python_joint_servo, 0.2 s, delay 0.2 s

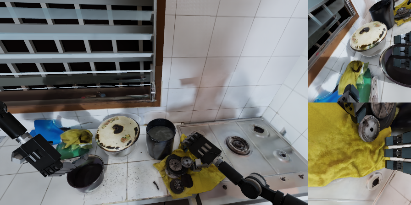R joints 110 -43 -137 -77 67 -18 -35, 500 -218 65, 10 -12 -99, -99 3 -10, 83, tips -112 -51 140, -136 -145 138, -112 -166 138, -87 -185 131. L joints -90 -36 -128 100 -93 -136 -33, 457 443 220, 92 0 -39, -12 -95 -28, 114, tips -112 41 144, -162 176 129, -136 196 130, -109 216 121. Torso joints 137. Base. Camera 39 2 823, 79 0 -61, 1 -100 1
right.servo_j([1.922, -0.745, -2.393, -1.351, 1.163, -0.314, -0.612])
right.gripper.move(0.083)
right.move_thumb(-0.112, -0.051, 0.140)
right.move_index(-0.136, -0.145, 0.138)
right.move_middle(-0.112, -0.166, 0.138)
right.move_ring(-0.087, -0.185, 0.131)
left.servo_j([-1.564, -0.633, -2.240, 1.745, -1.631, -2.365, -0.583])
left.gripper.move(0.114)
left.move_thumb(-0.112, 0.041, 0.144)
left.move_index(-0.162, 0.176, 0.129)
left.move_middle(-0.136, 0.196, 0.130)
left.move_ring(-0.109, 0.216, 0.121)
torso.move(0.137)
base.move(0.000, 0.000, 0.000)

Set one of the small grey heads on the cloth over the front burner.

right.servo_j([1.919, -0.769, -2.387, -1.323, 1.166, -0.311, -0.619])
right.gripper.move(0.082)
right.move_index(-0.136, -0.144, 0.138)
left.move_middle(-0.135, 0.196, 0.130)
left.move_ring(-0.110, 0.216, 0.121)
base.move(0.000, 0.000, 0.001)
